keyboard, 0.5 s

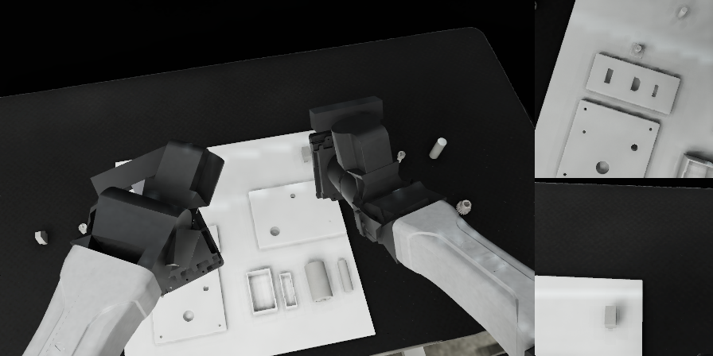R 99 671 352, -19 63 75, 97 1 24, 31. L -107 604 166, -16 94 30, 88 0 47, 43. Camera 763, 0 89 46, 100 0 0

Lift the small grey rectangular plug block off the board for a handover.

R> a9 f18 w18 q1 x1 L> x1
